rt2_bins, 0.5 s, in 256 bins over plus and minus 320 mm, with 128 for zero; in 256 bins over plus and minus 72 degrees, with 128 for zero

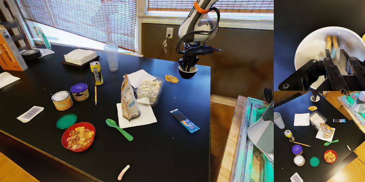R 421 -320 46, 1 0 -100, 63 78 1, 23. Camera 213 501 479, 48 -65 -59, -82 -58 -3

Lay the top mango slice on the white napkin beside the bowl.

0 153 144 156 144 155 154 70
